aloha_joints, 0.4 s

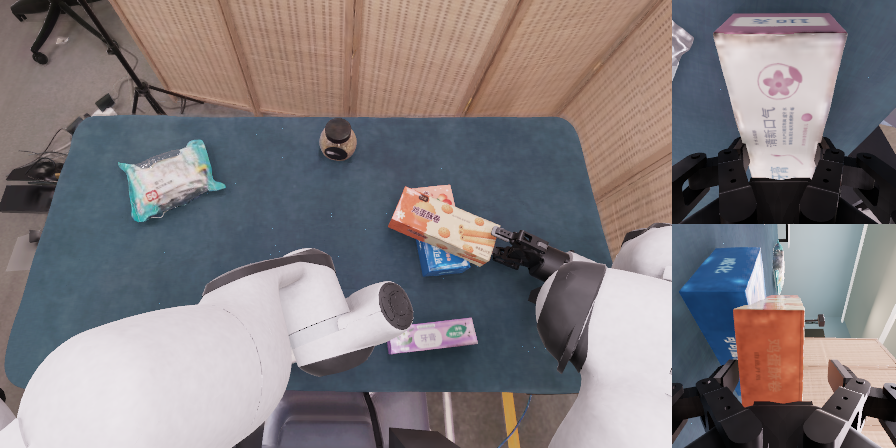R joints -4 50 -35 -116 93 67 64, 518 -330 87, 40 92 -5, 3 5 100, 80. L joints -9 15 -31 -146 27 130 -40, 271 54 34, -16 44 -88, -94 -35 -1, 52. Camera 245 -7 838, 35 2 -94, 7 -100 0
[-0.164, 0.253, -0.542, -2.555, 0.472, 2.270, -0.692, 0.61, -0.076, 0.881, -0.609, -2.019, 1.624, 1.163, 1.115, 0.94]

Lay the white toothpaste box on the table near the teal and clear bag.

[-0.146, 0.171, -0.573, -2.561, 0.391, 2.219, -0.619, 0.35, -0.118, 0.839, -0.670, -2.008, 1.534, 1.105, 1.136, 0.94]
